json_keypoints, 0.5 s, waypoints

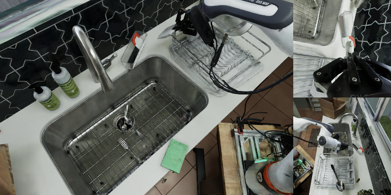R 440 -552 460, 65 -20 -73, 64 -38 67, 5. Camera 514 107 1043, 4 -47 -88, -100 -7 -1
{"arm": {"points": [362.2, -528.0, 547.9, 431.9, -547.4, 451.3, 448.2, -556.9, 468.3]}}

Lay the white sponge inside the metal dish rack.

{"arm": {"points": [247.4, -531.3, 535.6, 321.1, -565.4, 446.6, 332.0, -573.9, 461.1]}}
